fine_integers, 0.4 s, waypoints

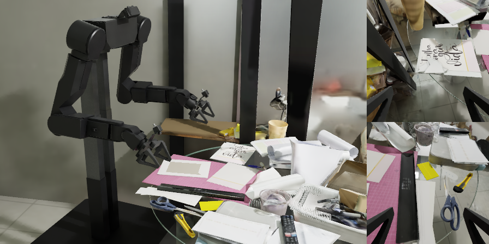R 474 -273 132, 85 -10 -51, -2 -99 16, 99. L 474 263 133, 82 0 -57, 0 -100 -1, 99. Base. Camera 1091 -1555 813, -36 87 -34, 92 38 0
47432,-27305,13205,26042,951,14675,9939,47412,26258,13350,-27786,102,-14595,9906,0,0,0

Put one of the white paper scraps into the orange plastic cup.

47428,-27286,13193,26047,949,14671,9933,47432,26267,13364,-27776,109,-14604,9898,1889,-74,0
